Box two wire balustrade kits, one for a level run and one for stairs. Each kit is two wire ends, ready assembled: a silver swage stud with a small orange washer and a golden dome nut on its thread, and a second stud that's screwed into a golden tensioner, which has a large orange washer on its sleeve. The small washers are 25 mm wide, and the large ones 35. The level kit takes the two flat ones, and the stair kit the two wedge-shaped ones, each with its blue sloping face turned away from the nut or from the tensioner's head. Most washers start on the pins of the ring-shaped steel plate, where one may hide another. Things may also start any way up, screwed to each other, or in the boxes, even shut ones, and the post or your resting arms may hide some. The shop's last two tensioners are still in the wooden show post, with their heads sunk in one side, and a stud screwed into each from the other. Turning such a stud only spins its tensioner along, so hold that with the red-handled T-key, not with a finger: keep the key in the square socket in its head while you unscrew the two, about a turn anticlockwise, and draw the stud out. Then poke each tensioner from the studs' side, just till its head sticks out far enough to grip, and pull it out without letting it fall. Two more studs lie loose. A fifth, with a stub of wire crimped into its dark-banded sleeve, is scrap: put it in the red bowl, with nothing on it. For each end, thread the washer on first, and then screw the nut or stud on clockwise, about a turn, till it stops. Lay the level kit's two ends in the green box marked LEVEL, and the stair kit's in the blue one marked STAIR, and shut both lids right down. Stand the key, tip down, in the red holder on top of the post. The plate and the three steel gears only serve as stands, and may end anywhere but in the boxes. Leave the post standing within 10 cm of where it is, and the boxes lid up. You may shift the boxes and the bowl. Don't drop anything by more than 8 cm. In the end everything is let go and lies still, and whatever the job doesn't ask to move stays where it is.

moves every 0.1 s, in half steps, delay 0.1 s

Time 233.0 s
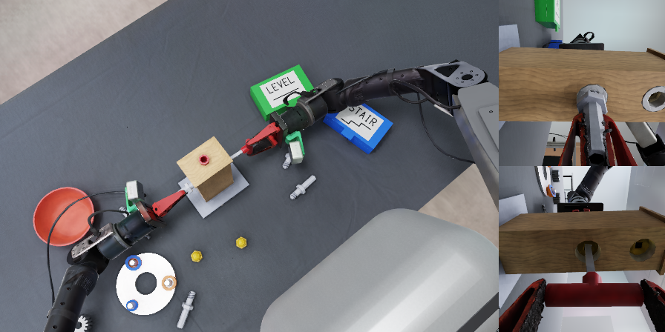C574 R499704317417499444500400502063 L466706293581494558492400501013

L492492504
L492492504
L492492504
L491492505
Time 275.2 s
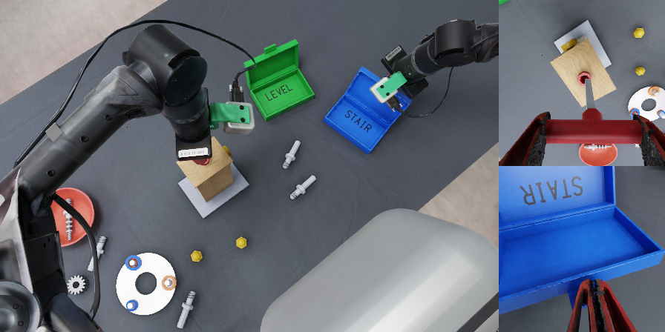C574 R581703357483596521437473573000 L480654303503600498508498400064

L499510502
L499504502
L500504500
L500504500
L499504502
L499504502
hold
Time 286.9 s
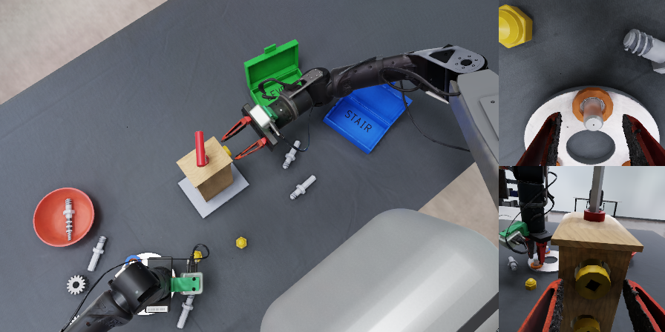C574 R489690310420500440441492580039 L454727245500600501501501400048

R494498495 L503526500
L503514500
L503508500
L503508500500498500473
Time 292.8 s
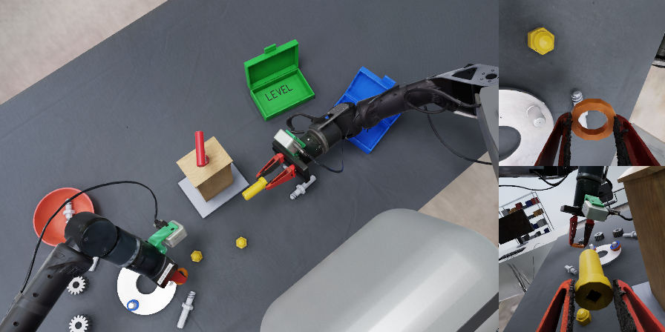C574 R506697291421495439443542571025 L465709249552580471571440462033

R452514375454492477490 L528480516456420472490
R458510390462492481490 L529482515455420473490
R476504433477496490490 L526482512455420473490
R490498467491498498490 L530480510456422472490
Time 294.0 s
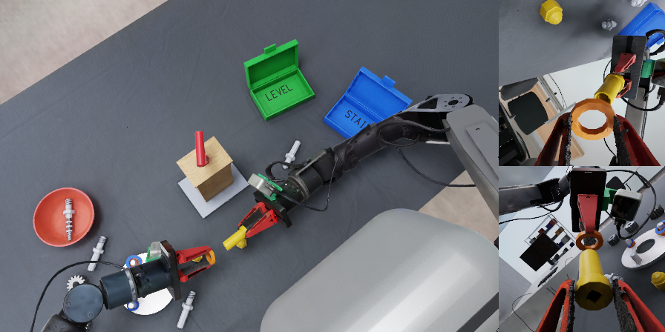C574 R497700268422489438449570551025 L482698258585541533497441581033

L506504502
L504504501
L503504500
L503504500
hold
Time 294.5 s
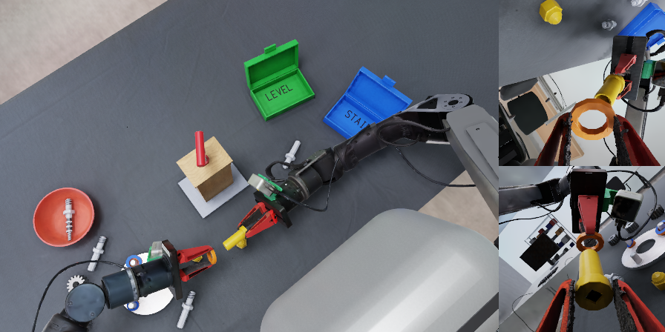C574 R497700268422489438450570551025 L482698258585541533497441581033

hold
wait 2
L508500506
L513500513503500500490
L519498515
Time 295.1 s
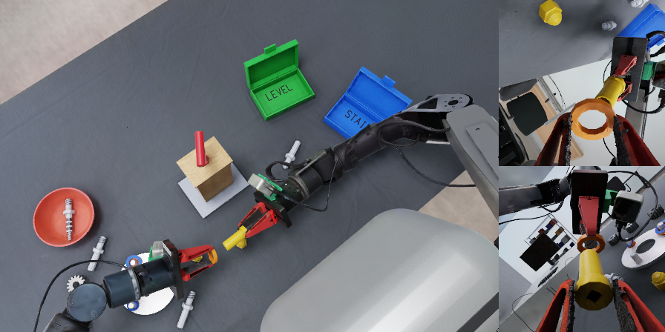C574 R497700268422489438450570551025 L483698259585541533497441581033

L519498515501498498490
L512498507
L506500502
L504502501
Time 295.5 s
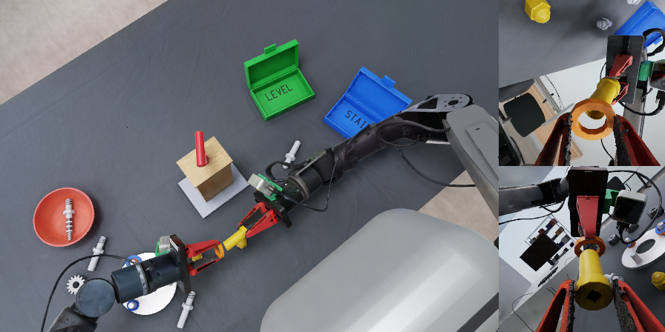C574 R497700268422489438450570551025 L486698261585540534496440580033

L507502500
L507500500
hold
hold
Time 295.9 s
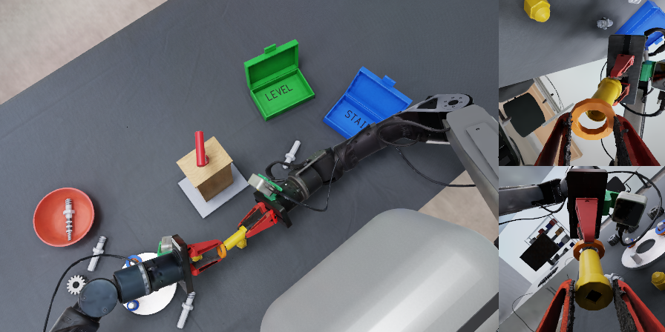C574 R497700268422489438450570551025 L487698261585540534496440580033

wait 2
L491498498
L483498499
L484498501
L492500501
L503498500
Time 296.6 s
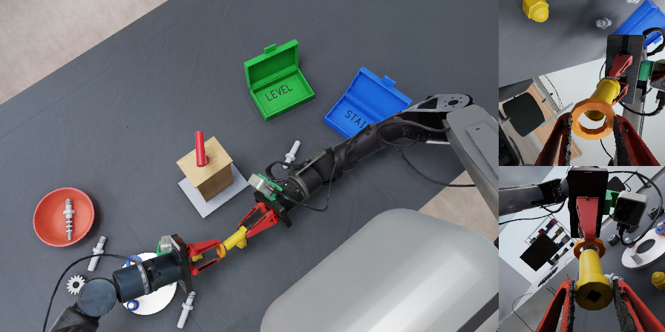C574 R497700268422489438450570551025 L487698261585539535495440580033

L510498500
L510500503
L506498505
L504498505
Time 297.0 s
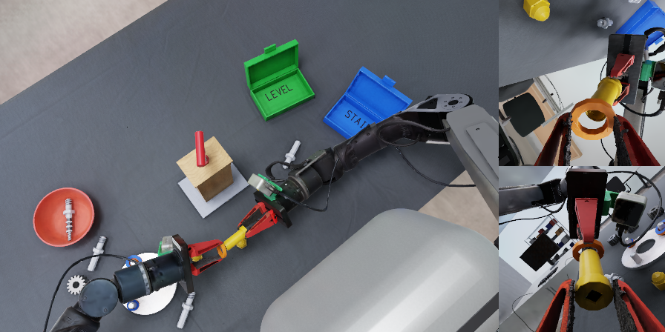C574 R497700268422489438450570551025 L488698261585540534496441580033

L506498505
L503500502
L500502500
L497504498
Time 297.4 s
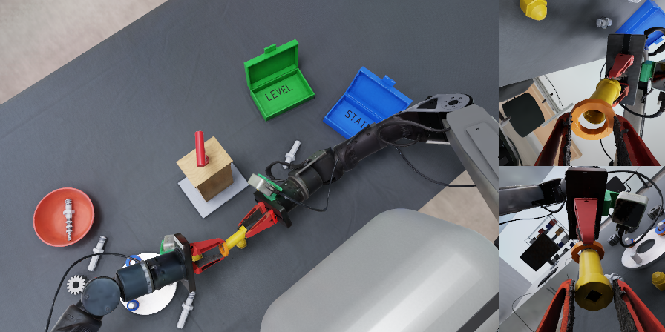C574 R497700268422489438450570551025 L488698262585540534496441580033

L498504496
L500504497504496495490
L501502498506490492490
L500504497506486489490
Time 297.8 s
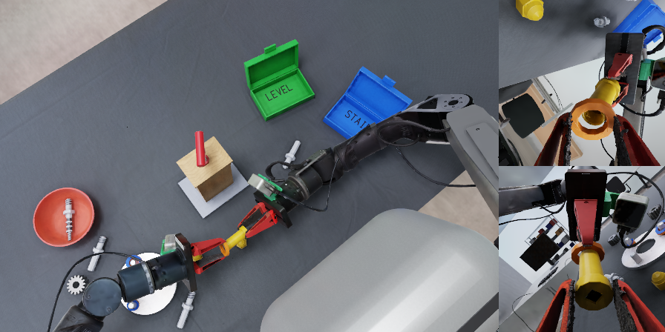C574 R497700268422489438450570551025 L489698263585537538492438578033

L499504494509484489490
L501506496510484487490
L502506494508484486490
L502504497507484488490
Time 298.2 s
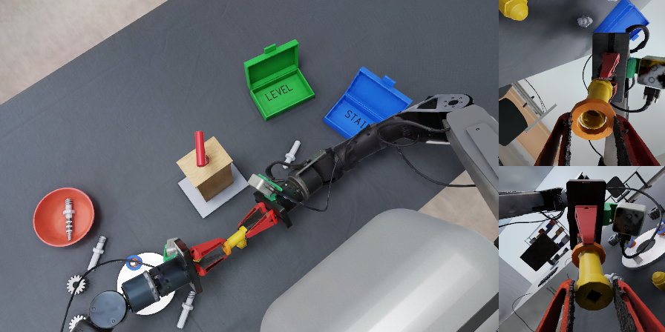C574 R497700268422489438450570551025 L490699263583528548481433572033

L502504497509484489490
L504504495509486489490
L504506495504488488490
L505504496503490490490
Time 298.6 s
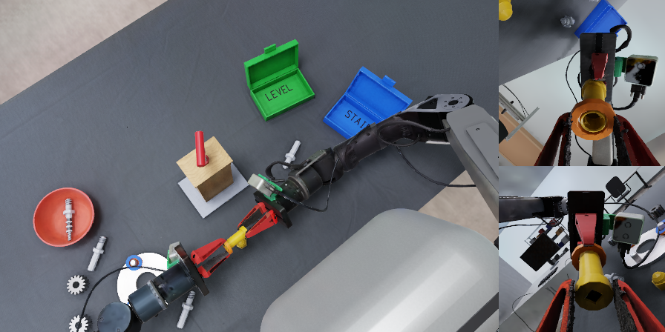C574 R497700268422489438450570551025 L490699263580518558469430564033

L505504496503492492490
L504502495501496496490
L501502496
hold
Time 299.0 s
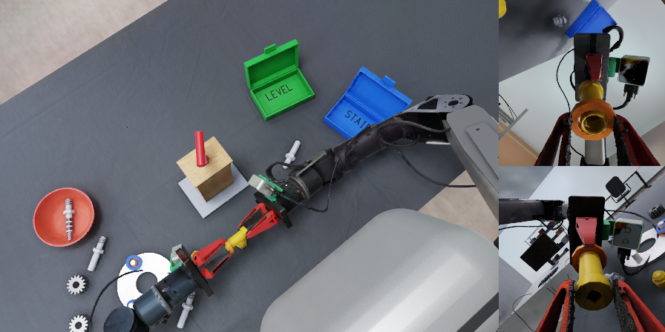C574 R497700268422489438450570551025 L491699263577513562463430561033

hold
L512500507
L523502515
L531502522503500500490
L533502523
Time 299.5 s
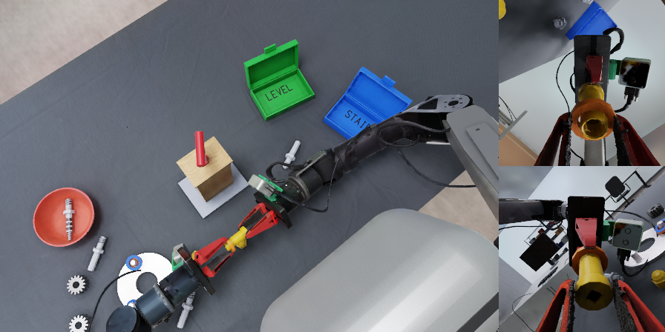C574 R497701268422489438450570551025 L492700264577514563463430561033

L522500514
L511498506
L504500501500500500524
L503498500500500500524
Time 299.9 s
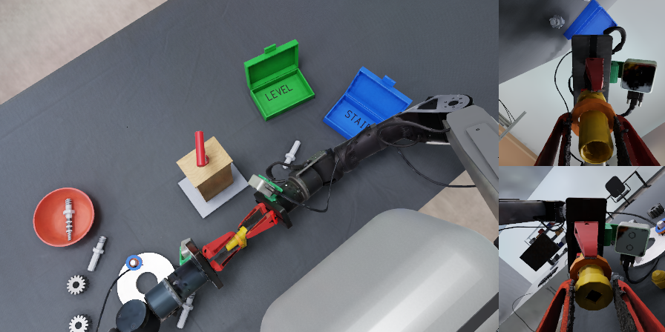C574 R497701268422489438450570551025 L495700267577513563462430561036

L502498501500500500517
hold
hold
hold
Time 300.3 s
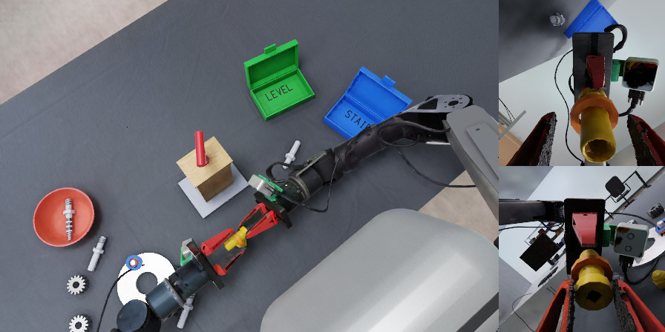C574 R497701268422489438450570551025 L496700267577513563462430561056

hold
L479498489
L459496474
L448494465
L443496466
L463498479
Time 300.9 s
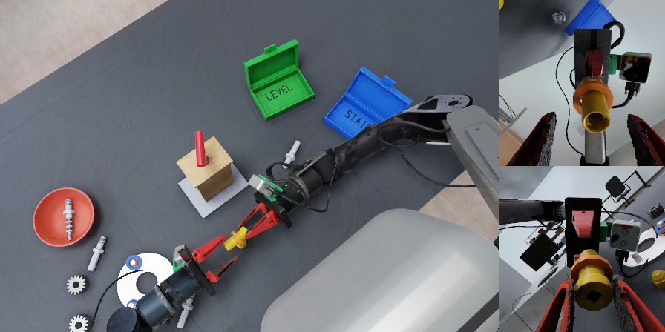C574 R497701268422489438450570551025 L491699262577512562462430561056

L480498493
L493498500
L497496500
hold
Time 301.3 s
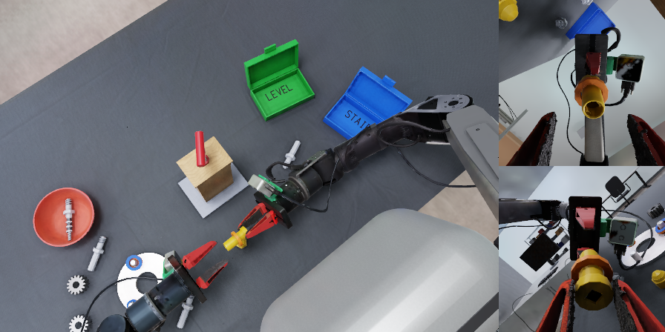C574 R497701268422489438450570551025 L487699260576514563462430561056

hold
hold
hold
L485504486503508512500
L474506472506518525500
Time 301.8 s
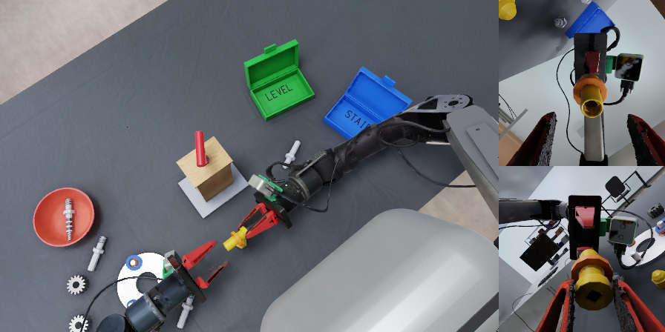C574 R497701268422489438450570551025 L487699260577514562464429561056

L462514461512536547500
L457522457515550562500
L460524460520556569471
L468522463520556566471
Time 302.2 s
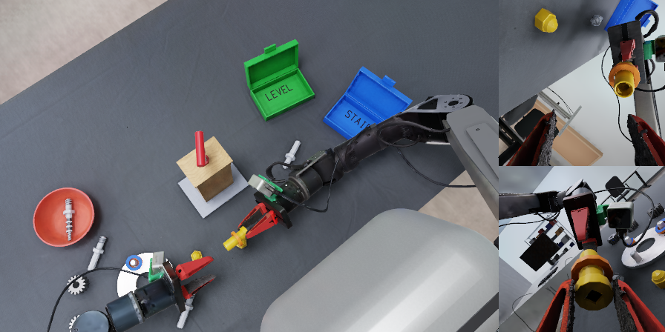C574 R497701268422489438450570551025 L482703251584537540507419559050

L469522461518556565483
L470520460521558564500
L472522461521558564500
L472524461518558565500
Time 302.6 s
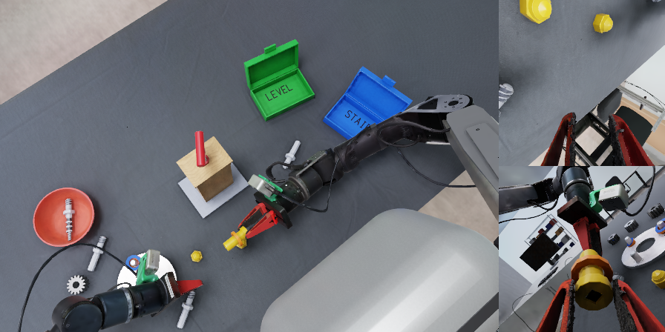C574 R497701268422489438450570551025 L473709242569570516563430535028

L473524459518558565500
L476524459518558565500
L477526457518558562500
L479528459518558562500
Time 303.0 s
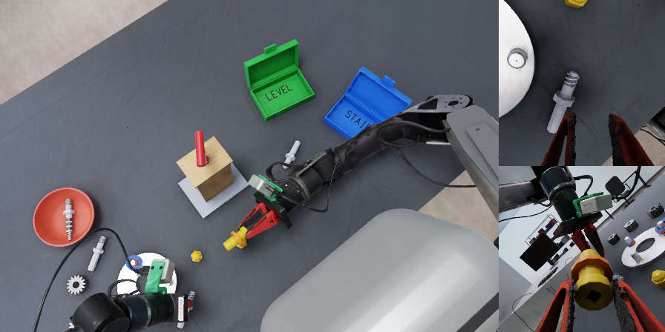C574 R497701268422489438450570551025 L466714234533594505594468495028

L491528465512546547500
L502526474508534532500
L504526485505516514500
L509524489
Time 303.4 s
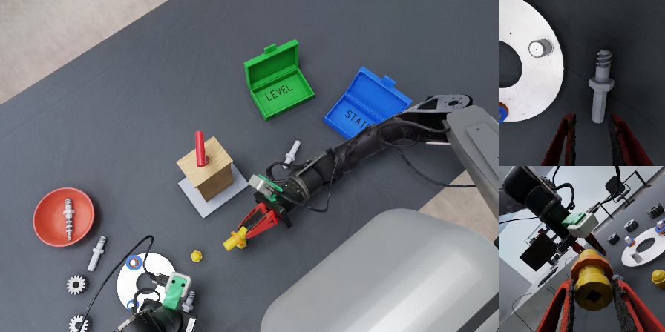C574 R497701268422489438450570551025 L462719229503600508594500466028

L505516496
L504508498
L504504498
L504502498
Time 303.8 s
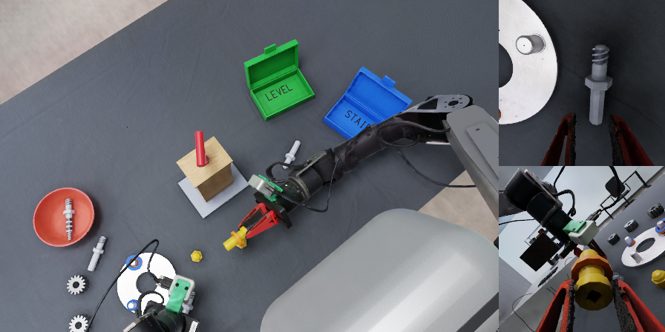C574 R497701268422489438450570551025 L462721228503600508594500466028

L504502498
L504502498
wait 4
L507520500
L513542503499498502500
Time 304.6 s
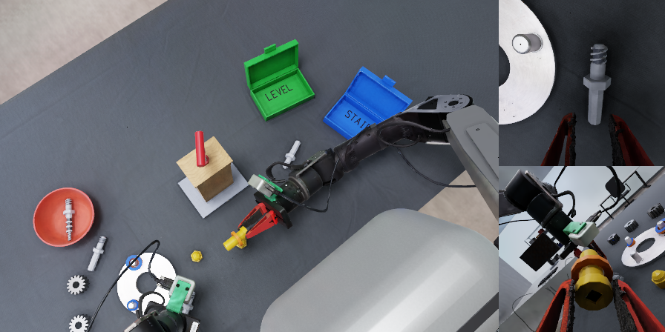C574 R497701268422489438450570551025 L462722228503600508594500466028

L516550499
L512546501
L504534501
L503526500
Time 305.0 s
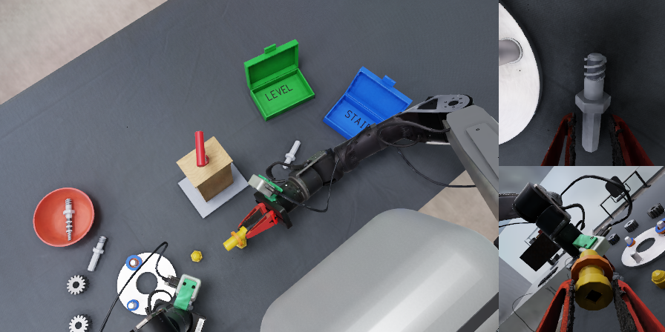C574 R497701268422489438450570551025 L464730228502600507594501466028

L504512501
L503506500
L500500503500500500473
L499500502500500500473
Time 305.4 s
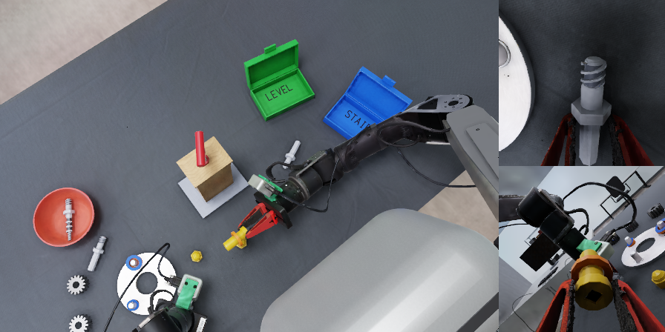C574 R497701268422489438450570551025 L465732228502600507594500466021

L500500500500500500486
L499500502500500500487
L500500500500500500487
L497468500
L497438498
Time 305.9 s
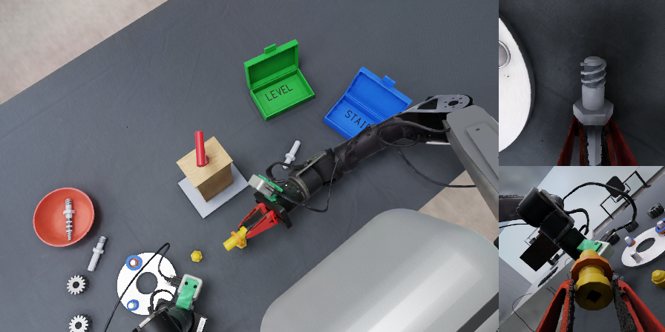C574 R497701268422489438450570551025 L465732228503600507594500466014

L495448504
L488476503
L493494500
L495498496
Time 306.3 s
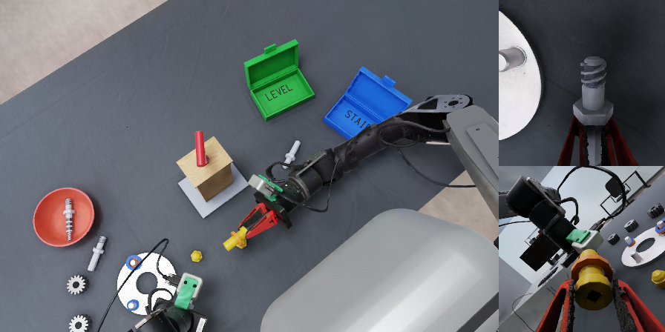C574 R497701268422489438450570551025 L466725229503600508594500465014

L496498499
L496498499
L496498499
hold
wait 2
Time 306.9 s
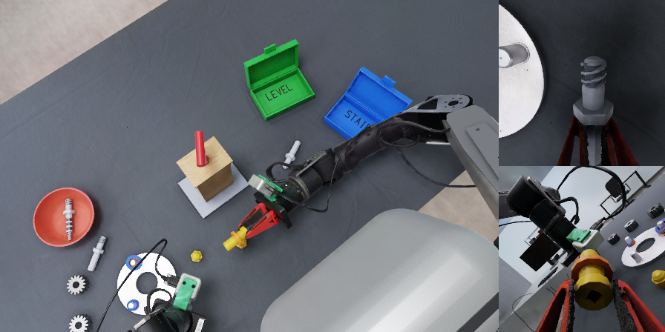C574 R497701268422489438450570551025 L465725229503600508594500465014

hold
R499500504513506513490 L501478526504516508490
R497502510526512525490 L501456551509534515490
R499502512536518535490 L503442598519558522490
R501500511544522541490 L502440622524572528490
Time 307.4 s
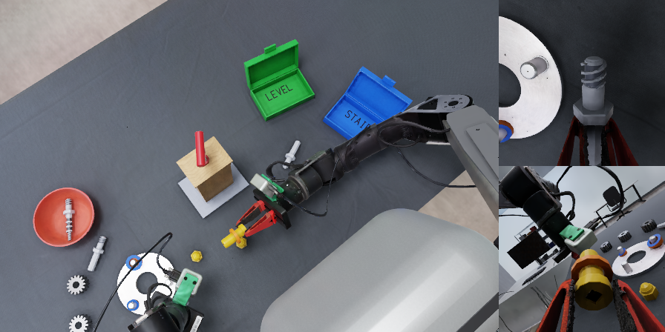C574 R496700270420487441445554563025 L463720234496599511587508452014

R501502508545524540490 L501440637524576531490
R500504510546526538490 L504442636524576531490
R501502508547526534490 L504442636524574531490
R500500507548526532490 L503442634525574529490
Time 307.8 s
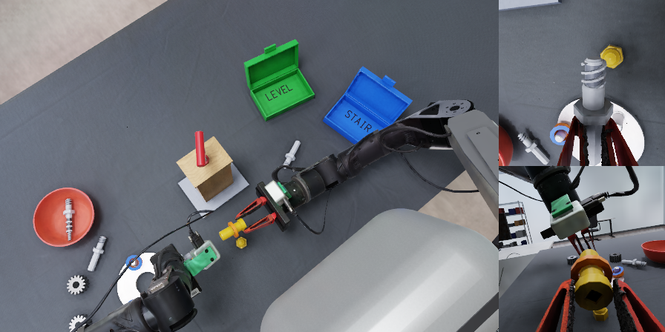C574 R495700273415482451449509585025 L462709258486594530546533418014

R498500506550528531490 L504448616523564525490
R498500506550528531490 L500456596519552522490
R499498504551528526490 L501476554509528512490
R498500506552528525490 L503490522505506504490
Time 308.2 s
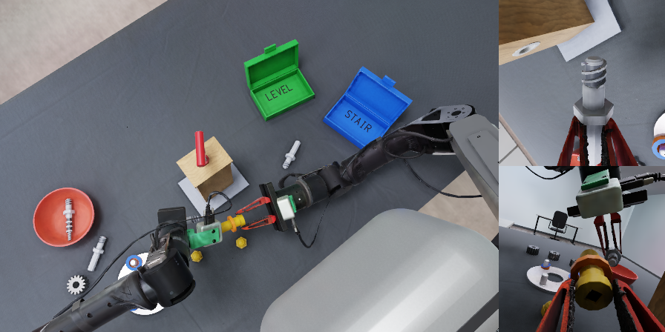C574 R494700275410479462471464588025 L462700278486587547503548412014

R498500506554528521490 L506500505
R497502508555530520490 L506500502
R498500506555528517490 L506502502
R496500505557528514490 L504502501
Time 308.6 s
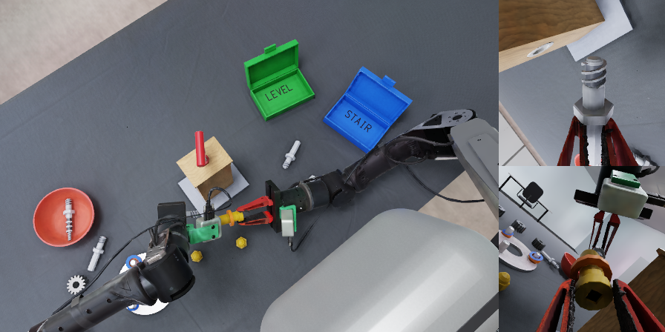C574 R494701278406479472497426567025 L462699280486586549501549413014

R496498505560526511490 L504502501
R496496505560526511490
R495496506562524508490
R494500505562524505490
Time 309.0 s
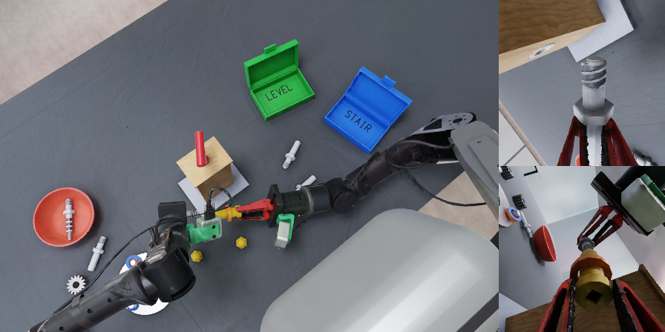C574 R493701280403482482513404525025 L462699280486586549501550413014

R489496504555520504490
R485494503549516502490
R480492500526508502490
R480494497
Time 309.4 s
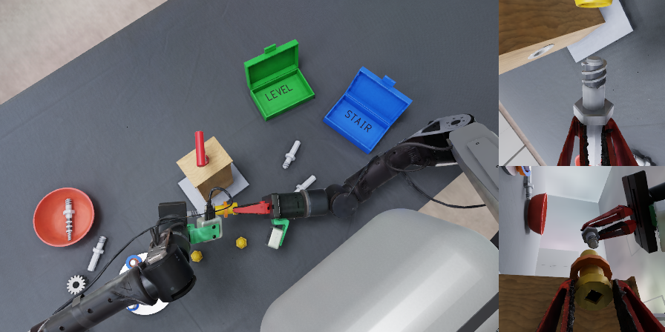C574 R491702282402486489515402485025 L462699280486586549501550413014

R484496498
R492496501
R497496500
R499496502
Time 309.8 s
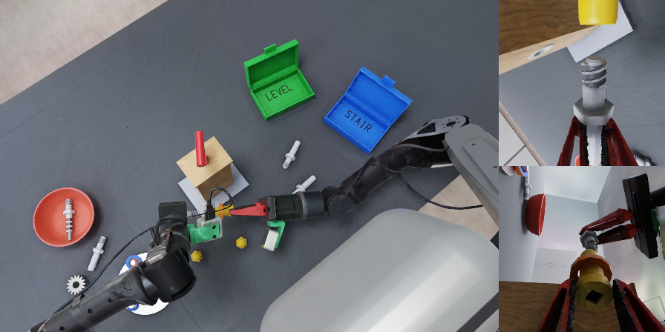C574 R489701281402485489516403484025 L462699280486586549501550413014

R499496502
R499496502
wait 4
R491502495499500504490
R485504493498500509490
R486504492500500507490
R493502492
R495500496
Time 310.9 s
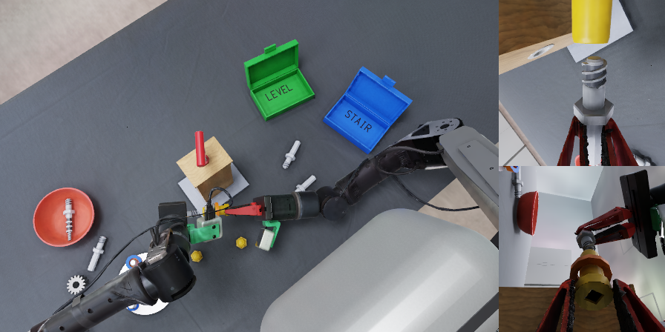C574 R487700281402481489521403484025 L462699280486586549501550413014

R494502498
R494502498
R497502498
hold
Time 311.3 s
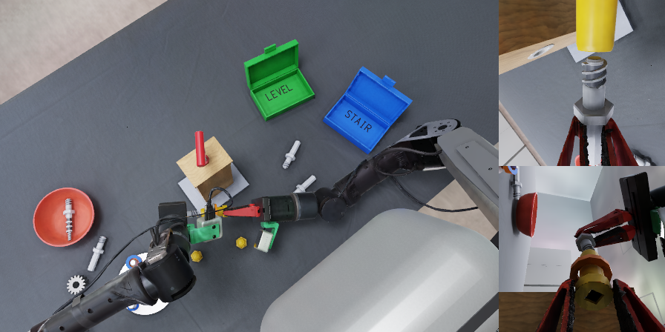C574 R486700280403480489521403485025 L462699280486586549501550413014

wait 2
R506504502
R509508505
R508506506
R505504504
R500500500
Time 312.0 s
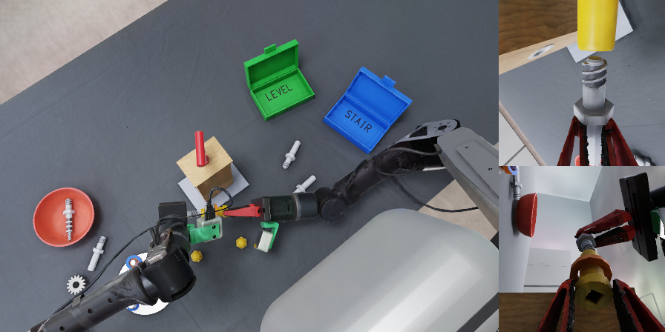C574 R486701280403480489521403485025 L462699280486586549501550413014

R494498498
R490496497
R487496497
R485496496
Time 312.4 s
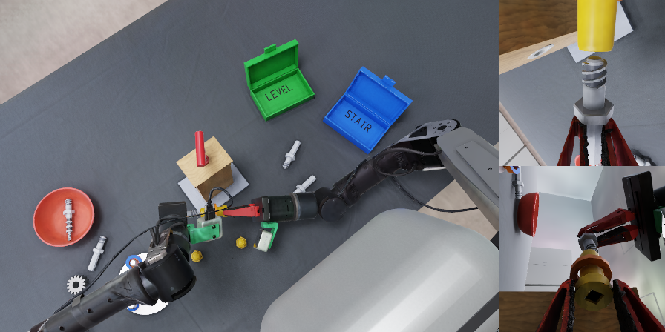C574 R486701280402481490521403485025 L462699280486586549501550413014

R486496499
R490496500
R494496498
R497496498
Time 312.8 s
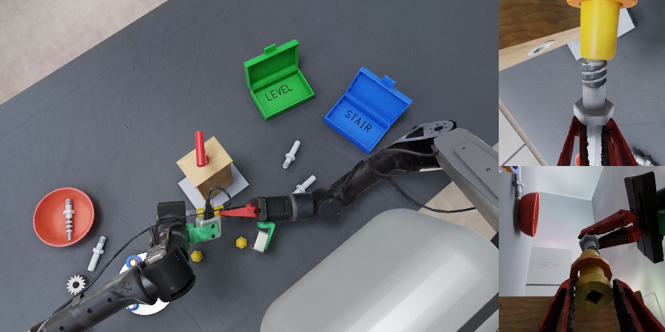C574 R484701280402481490520403485025 L461699280485586549501550413014

R497496498
R497496498
R497496498
R497496498
R497496498
R498496499
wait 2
R516502502
R532504504
R529506505
R518510506 L496498499
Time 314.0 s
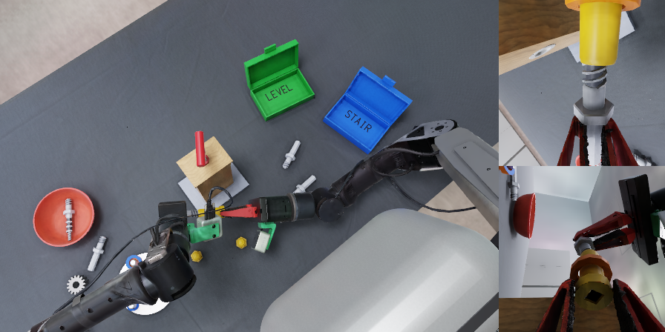C574 R485700280403480489522404485025 L462699281486586549501550413014

R512508504 L491500498
R509508502 L493500500
R509508502 L494500501
R509508502 L496500499
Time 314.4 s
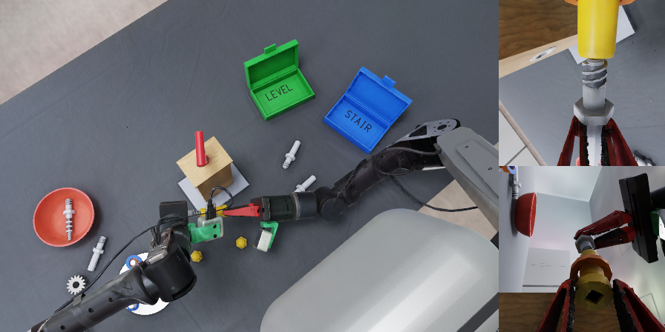C574 R486700280403480489522404484025 L463699281487586550500550413014

R508506503
R505502504
hold
hold
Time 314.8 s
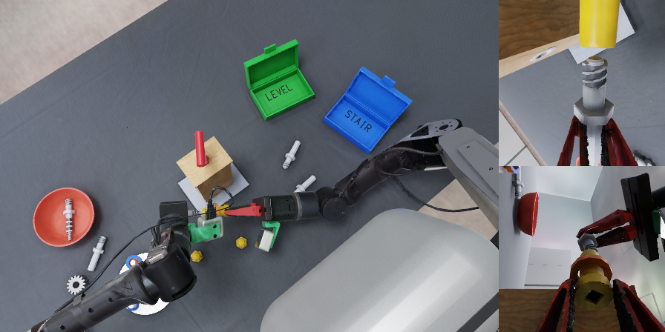C574 R487701281403481489521403484025 L463699281487586550500550413014

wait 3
R500498500
hold
hold
R496500499501500498490
R490500500
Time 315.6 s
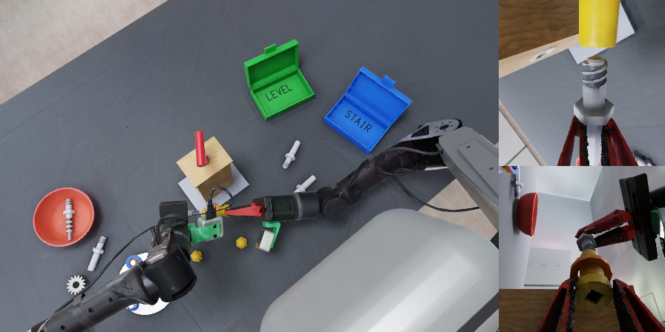C574 R487701281402481489521403484025 L463699281487586550500550413014

R492498497
R495500496
hold
hold
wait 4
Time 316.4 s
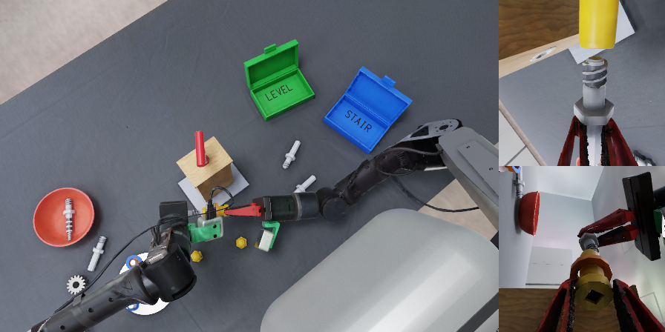C574 R487701281402481490520403484025 L463699281487586550500550413014

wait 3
R504498501
R510496500
R509500502
R506500499
R499502502
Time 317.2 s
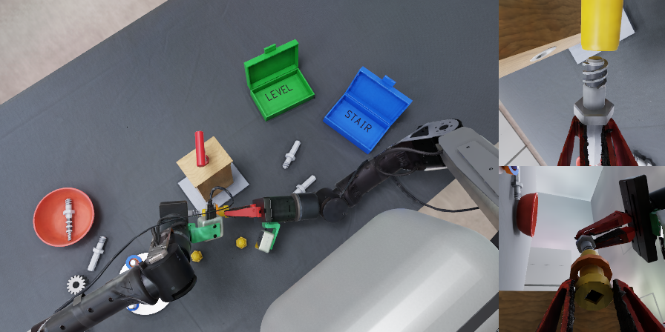C574 R487701280402481489521403485025 L463699281487586550500550413014

R494500501
R488500499
R487498497
R485496496
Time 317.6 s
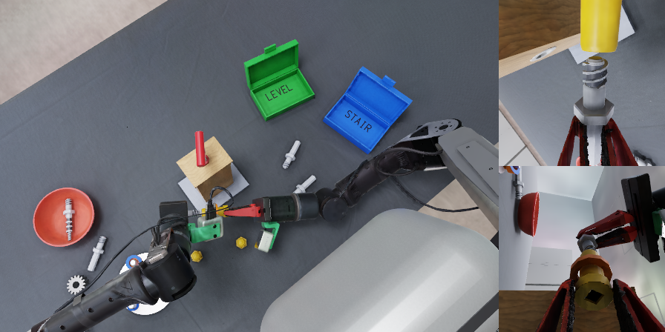C574 R486701280402481490520403485025 L463699281487586550500550413014

R487496497
R492498501
R494498501
hold
